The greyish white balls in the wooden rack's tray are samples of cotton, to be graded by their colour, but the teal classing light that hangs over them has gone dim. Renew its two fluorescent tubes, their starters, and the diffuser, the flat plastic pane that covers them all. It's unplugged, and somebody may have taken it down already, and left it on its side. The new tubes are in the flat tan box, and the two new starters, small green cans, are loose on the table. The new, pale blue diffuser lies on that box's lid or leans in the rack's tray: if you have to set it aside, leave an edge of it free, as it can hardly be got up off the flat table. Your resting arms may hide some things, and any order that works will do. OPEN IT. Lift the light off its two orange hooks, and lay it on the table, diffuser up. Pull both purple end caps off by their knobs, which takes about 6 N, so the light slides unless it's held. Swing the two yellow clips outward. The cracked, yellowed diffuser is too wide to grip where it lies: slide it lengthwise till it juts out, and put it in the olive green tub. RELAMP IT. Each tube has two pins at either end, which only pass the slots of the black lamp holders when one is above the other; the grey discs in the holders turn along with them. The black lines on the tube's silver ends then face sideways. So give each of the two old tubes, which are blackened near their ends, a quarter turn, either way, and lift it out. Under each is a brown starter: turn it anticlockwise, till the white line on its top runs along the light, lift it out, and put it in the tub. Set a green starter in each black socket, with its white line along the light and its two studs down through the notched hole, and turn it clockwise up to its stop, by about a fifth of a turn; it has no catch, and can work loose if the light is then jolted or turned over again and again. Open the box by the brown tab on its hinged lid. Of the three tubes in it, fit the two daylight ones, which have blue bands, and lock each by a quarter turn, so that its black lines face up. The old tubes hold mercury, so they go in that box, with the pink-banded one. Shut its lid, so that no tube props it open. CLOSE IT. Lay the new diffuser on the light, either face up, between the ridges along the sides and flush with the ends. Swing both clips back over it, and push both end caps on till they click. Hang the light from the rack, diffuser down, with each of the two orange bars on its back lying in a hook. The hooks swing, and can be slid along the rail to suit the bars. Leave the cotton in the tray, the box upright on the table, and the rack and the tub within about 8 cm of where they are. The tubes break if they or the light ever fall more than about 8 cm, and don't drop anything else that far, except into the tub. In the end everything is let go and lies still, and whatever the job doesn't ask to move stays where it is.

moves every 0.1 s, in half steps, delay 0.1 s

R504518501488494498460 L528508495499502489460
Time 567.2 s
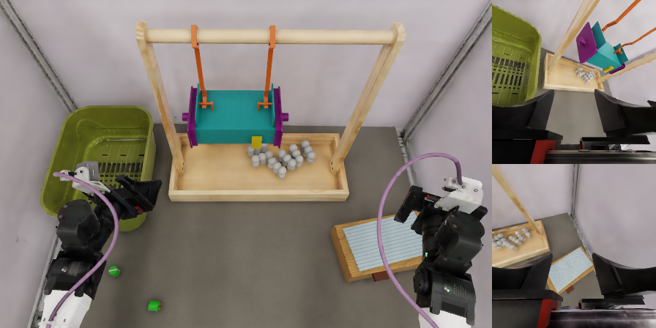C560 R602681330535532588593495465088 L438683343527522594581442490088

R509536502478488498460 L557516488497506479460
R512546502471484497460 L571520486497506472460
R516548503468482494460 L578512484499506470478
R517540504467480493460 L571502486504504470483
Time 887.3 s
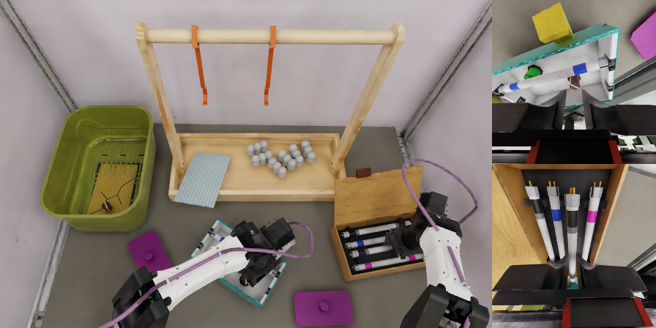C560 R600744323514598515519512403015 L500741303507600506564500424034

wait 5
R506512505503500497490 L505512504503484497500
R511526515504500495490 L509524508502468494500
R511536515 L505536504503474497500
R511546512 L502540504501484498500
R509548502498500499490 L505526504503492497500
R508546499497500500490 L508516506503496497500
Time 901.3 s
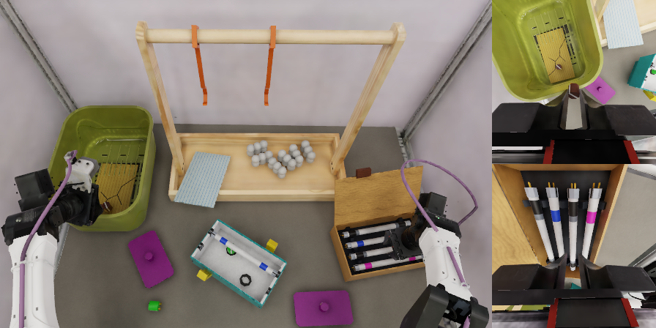C560 R600744323515598515519512402025 L401709340519575564596500472023

L461520572523508504490
L482532584522506502490
L490544596517502501490
L494538586516500500490
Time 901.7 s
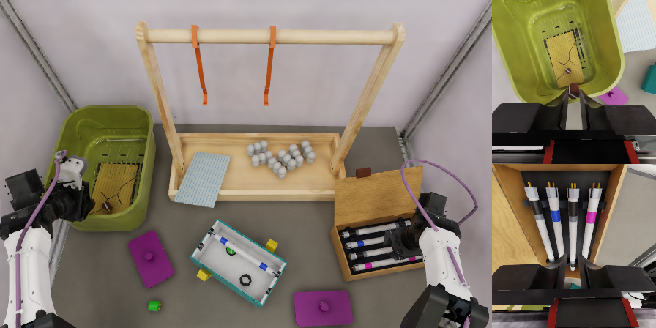C560 R600744323515598515519512402025 L394715346518572567596502472023

L504538586516500500490
L511538584514498502490
L515546591513498500490
L513538576510498500490
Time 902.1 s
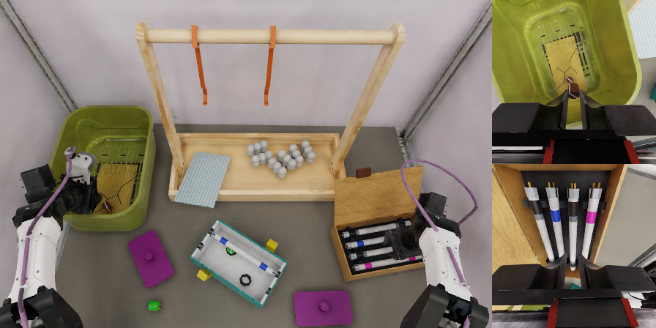C560 R600744323515598515519512402025 L394723354519571568596502472023

L511542574510496500490
L511540577512496502490
L513544584512496502490
L511540574510498500490
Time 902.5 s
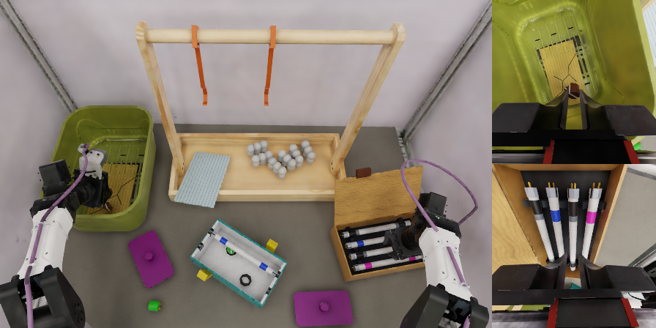C560 R600744323515598515519512402025 L397733363519572567596501472023

L515534567510498500490
L510516563512500502490
L510508563514500502490
L508506559512500502490
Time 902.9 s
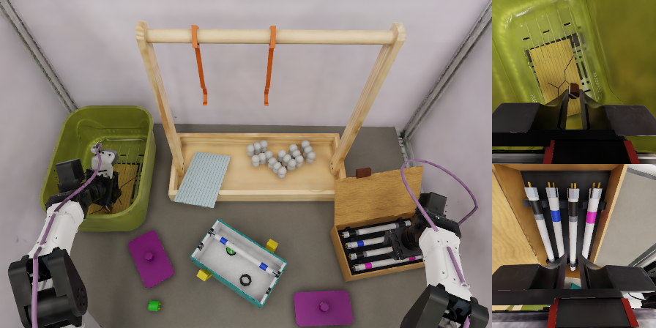C560 R600744323515598515519512402025 L400741366520574565596499471023

L508502556513500500490
L506494555513500500490
L505490554514500502490
L505490551514500502490
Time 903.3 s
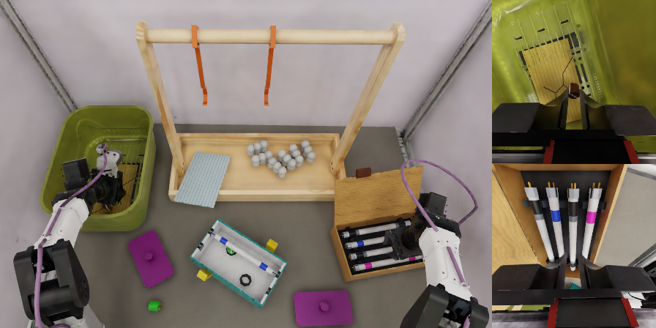C560 R600744323515598515519512402025 L401746369521575563596498471023

L507490550513500503490
L507492548512500502490
L506488546512500502490
L503484544513500500490
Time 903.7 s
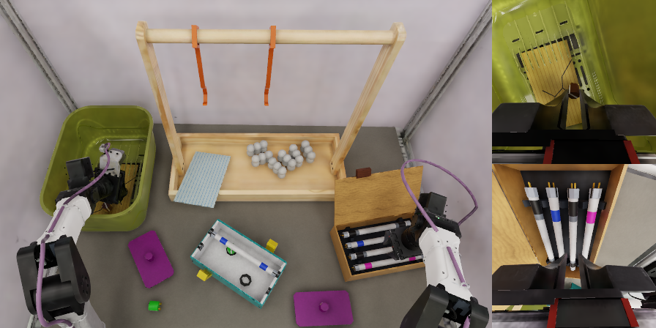C560 R600744323515598515519512402025 L402748370521575563595498470023

L501482540514498502490
L501480540514498502490
L501480537514498502490
L502482535513500500518
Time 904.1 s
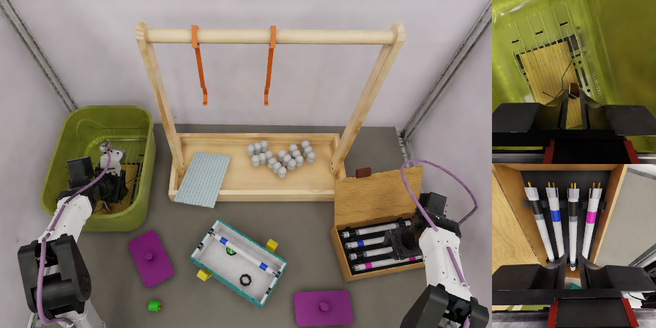C560 R600744323515598515519512402025 L402748371521575563595498470023

L502482533512500502518
L501486524509500502517
L500492513
hold
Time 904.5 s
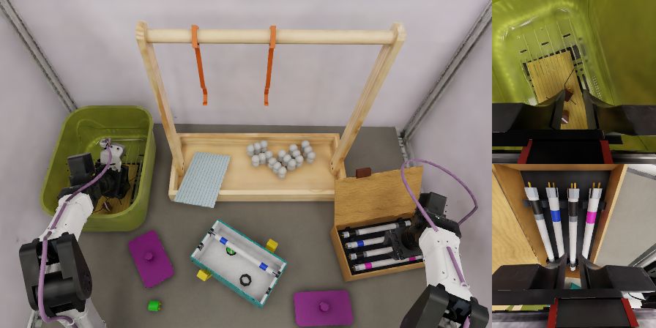C560 R600744323515598515519512402025 L402746375521571567595500470040

hold
L500504497
L500504497
L500502497
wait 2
L493476455494502498500
L485452412488504495500
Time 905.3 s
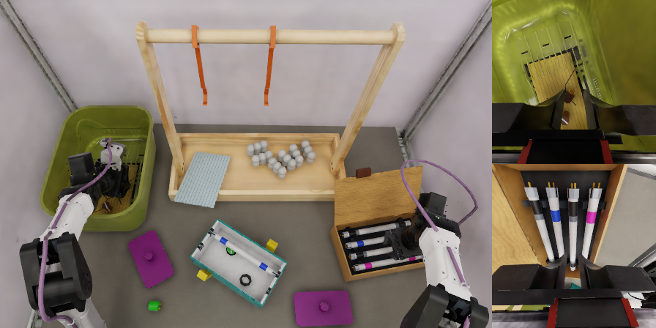C560 R600744323515598515519512402025 L402746376520571567596501470040

L479420378488506495500
L475388357491506495500
L486408392497508497500
L497420394495510496500
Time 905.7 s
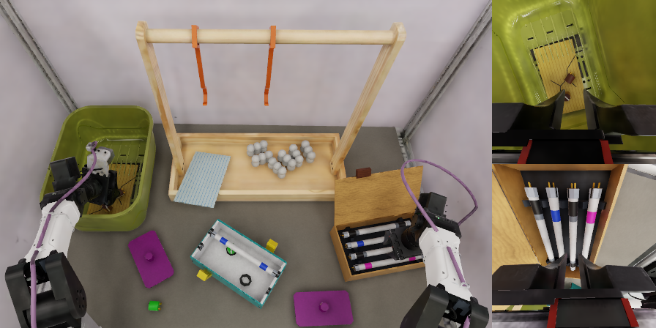C560 R600744323515598515519512402025 L397734364519573566596500473040

L505440385488512493500
L498436368484510492500
L487410359487506494500
L512394382486516504500
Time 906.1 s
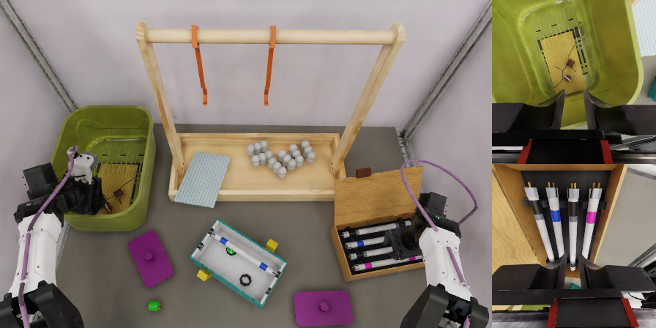C560 R600744323515598515519512402025 L394722350519575564596499472040

L538386407484526510500
L569410427479538519500
L583446426472544524500
L585478417467546527500
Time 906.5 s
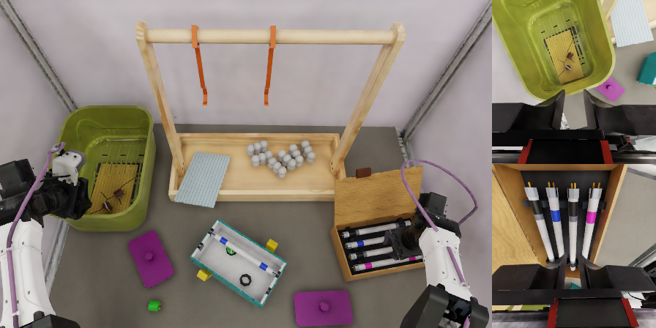C560 R600744323515598515519512402025 L396704342520577561593505464040

L576488415467546530500
L563492415472544531506
L559494416476546532506
L556502414477546531500
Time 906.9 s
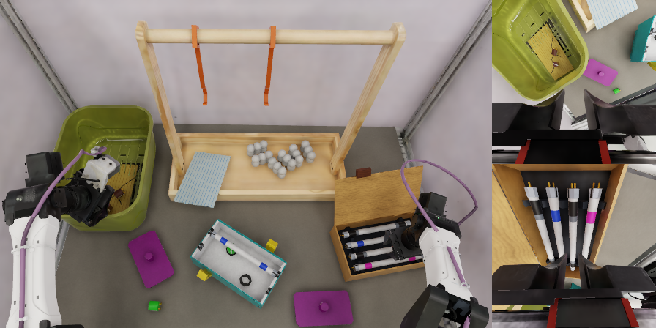C560 R600744323515598515519512402025 L409702335521587545581510443044

L552504413480546530500
L549514413480548530500
L546524411479548529500
L544538406476548529500
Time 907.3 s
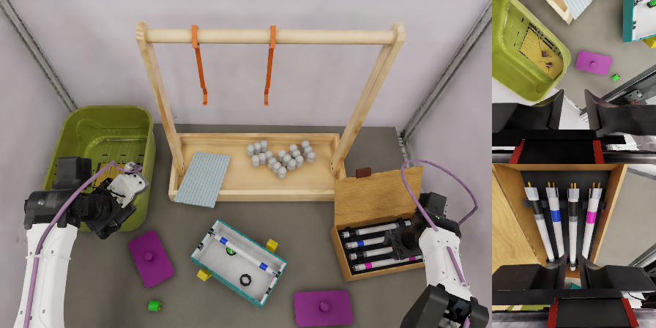C560 R600744323515598515519512402025 L420702327518592535564516425046

L540544408474548528500
L538548407477548528500
L535550407480548525500
L533556408482548524500
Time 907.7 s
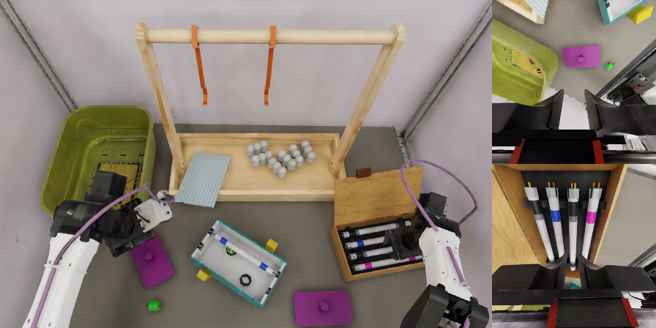C560 R600744323515598515519512402025 L429707316514596522542515410046

L527558411484548523500
L515546432487536518500
L513550443490534515500
L515558447494534513500
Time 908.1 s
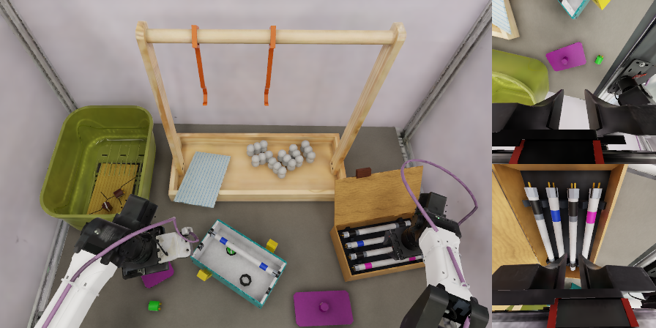C560 R600744323515598515519512402025 L436715305510599513518511402046

L515562447493532512500
L516568446494532511500
L512570451495530509500
L511582449494530511500
